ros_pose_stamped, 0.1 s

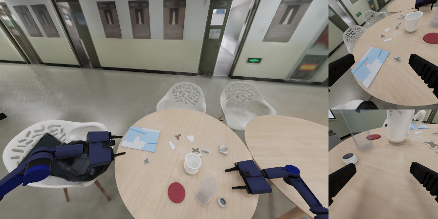R 382 -368 44, 2 93 -37, 100 -4 -6, 82. L 478 224 220, 48 -72 -51, -87 -34 -34, 82. Base. Camera 127 -1 725, 79 0 -61, 0 -100 0
right_pose: {position: {x: 0.3821, y: -0.3680, z: 0.0439}, orientation: {x: -0.609, y: -0.562, z: -0.387, w: 0.405}}
right_gripper: {position: 0.0817}
left_pose: {position: {x: 0.4778, y: 0.2244, z: 0.2200}, orientation: {x: 0.668, y: -0.555, z: 0.476, w: 0.140}}
left_gripper: {position: 0.0820}
base: {forward: 0.0000, left: 0.0000, turn_left: 0.000}

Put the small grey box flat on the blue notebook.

right_pose: {position: {x: 0.4840, y: -0.4380, z: 0.0664}, orientation: {x: -0.697, y: -0.513, z: -0.386, w: 0.319}}
base: {forward: 0.0000, left: 0.0000, turn_left: 0.001}
